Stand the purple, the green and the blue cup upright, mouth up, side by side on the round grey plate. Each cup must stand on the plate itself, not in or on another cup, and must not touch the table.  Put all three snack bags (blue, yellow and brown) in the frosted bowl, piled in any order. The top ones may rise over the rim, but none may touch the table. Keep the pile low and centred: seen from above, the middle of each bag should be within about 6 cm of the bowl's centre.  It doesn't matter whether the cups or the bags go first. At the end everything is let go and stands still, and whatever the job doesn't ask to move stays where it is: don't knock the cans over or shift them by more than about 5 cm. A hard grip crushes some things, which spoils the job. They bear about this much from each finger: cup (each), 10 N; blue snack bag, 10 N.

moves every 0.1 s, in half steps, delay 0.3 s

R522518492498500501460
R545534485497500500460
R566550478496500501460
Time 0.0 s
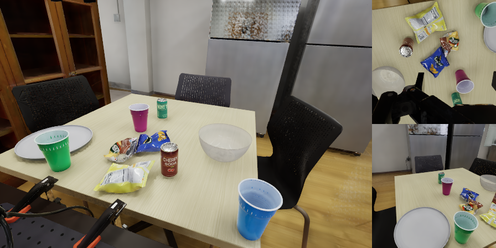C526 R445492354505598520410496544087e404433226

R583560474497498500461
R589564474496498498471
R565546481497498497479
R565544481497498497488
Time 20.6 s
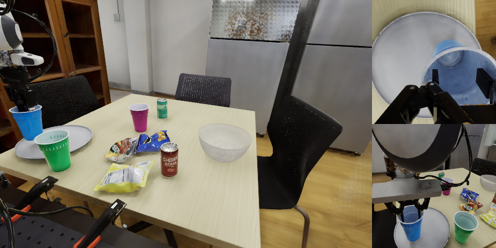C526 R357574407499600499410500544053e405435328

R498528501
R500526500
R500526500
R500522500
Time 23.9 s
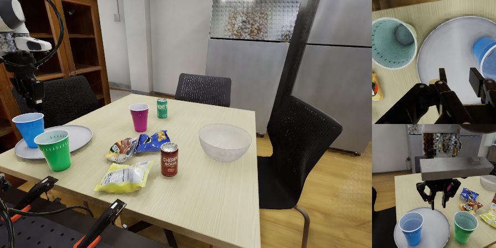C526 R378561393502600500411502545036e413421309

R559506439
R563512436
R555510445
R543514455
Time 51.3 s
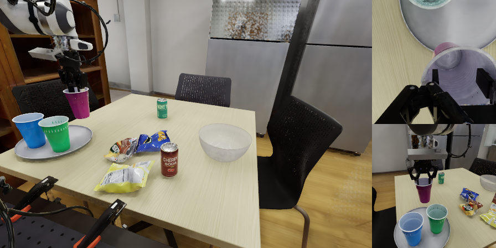C526 R389562434500600500410500544053e413437333

R449548468
R468568475
R484562485
R491564492
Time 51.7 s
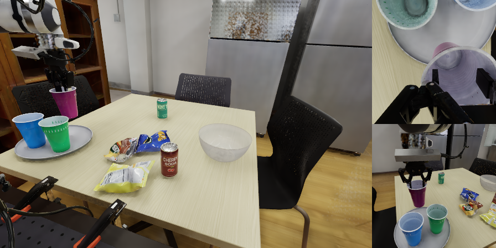C526 R378561431501600500410500544053e410437332

R495556497
R496550498
R496546498
R497538500
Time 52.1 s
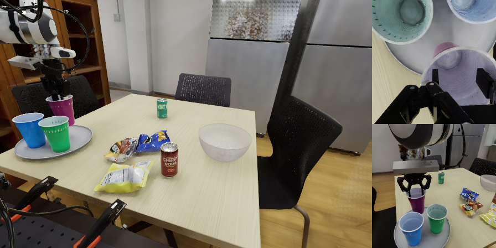C526 R376570428501600500410501544053e408440334

R497534500
R498530501
R498528501
R500526503
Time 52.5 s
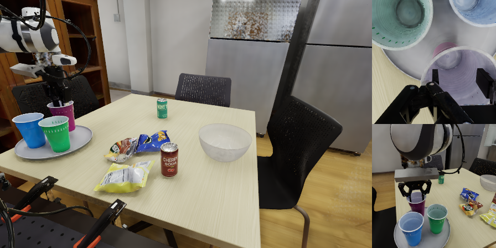C526 R375576428501600500410501544053e408442337

R500526503
R500520503
R498516504
R498510504
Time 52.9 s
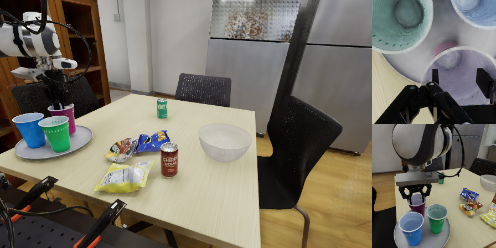C526 R375579428500600500410501544053e407443338

R498508504
R498508504501500502483
R498508504501500502483
R500508503500500500486
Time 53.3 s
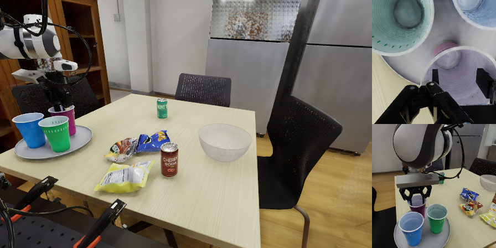C526 R376580428500600499410501544053e407444338

R498506501500500500495
R500504503
R500500500
R500500500
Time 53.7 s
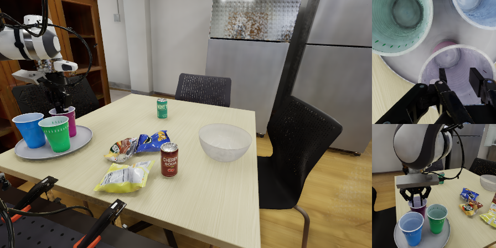C526 R375581428500600500410500544036e407444339

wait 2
R500470500
R500442500
R515408490
R533380474
R559406455
